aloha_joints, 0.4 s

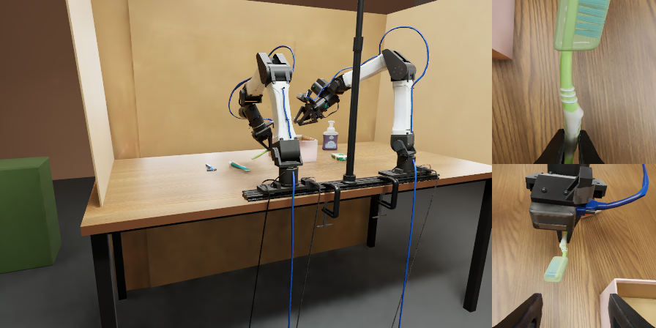R joints 24 96 72 -29 -44 -48, 337 23 199, 12 81 -57, 99 -10 8, 48. L joints -2 110 82 -64 27 96, 341 160 90, -7 -45 -89, -99 13 1, 10. Camera -877 726 337, 91 -34 -23, -35 -94 0
[-0.027, 1.921, 1.423, -1.123, 0.470, 1.678, 0.11, 0.423, 1.668, 1.255, -0.513, -0.765, -0.841, 0.50]

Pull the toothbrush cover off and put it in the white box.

[-0.003, 1.888, 1.465, -1.146, 0.568, 1.610, 0.00, 0.465, 1.648, 1.225, -0.440, -0.706, -0.754, 0.50]
